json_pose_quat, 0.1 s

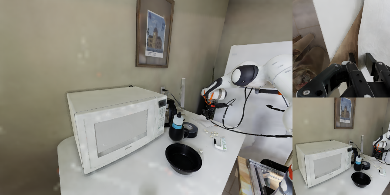R 674 339 25, 0 0 -100, -90 43 0, 25. Camera -464 259 495, 76 58 -29, 61 -79 4
{"arm": {"position": [0.674, 0.339, 0.025], "rotation": [0.000, 0.536, -0.844, -0.002], "gripper": 0.025}}

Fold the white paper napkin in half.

{"arm": {"position": [0.674, 0.339, 0.027], "rotation": [0.001, 0.536, -0.844, -0.001], "gripper": 0.024}}
